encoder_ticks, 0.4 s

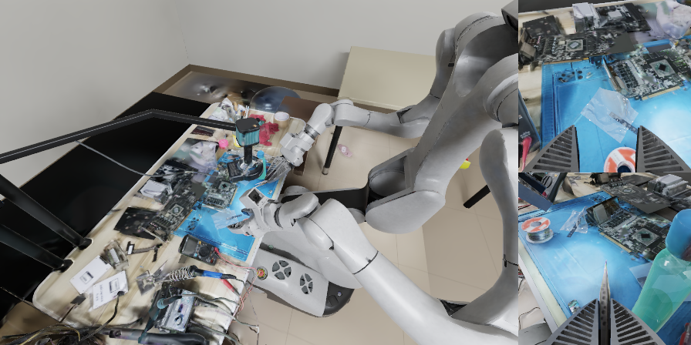R joints -98 -14 -15 -122 -21 -48 49, 455 -4 34, 46 59 -66, 79 -62 0, 10. L joints 103 47 -3 -131 -65 58 25, 489 237 75, 65 -18 -74, -26 -97 0, 68. Camera 288 576 748, 23 -63 -74, -94 -34 0
935,1890,1882,657,1803,1507,2608,10,3221,2587,2011,552,1305,2707,2330,68

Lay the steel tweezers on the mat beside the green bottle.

939,1897,1877,680,1802,1519,2595,5,3183,2593,2031,585,1305,2711,2314,69
